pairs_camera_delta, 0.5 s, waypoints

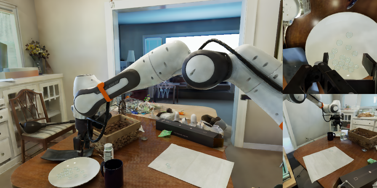R -258 256 800, -8 97 24, -15 23 -96, 60. Camera 533, -1 -98 -20

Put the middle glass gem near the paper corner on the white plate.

position x=-1 y=+2 z=+2 rotation rx=+0.0 ry=-0.1 rz=+0.0 grip=-1
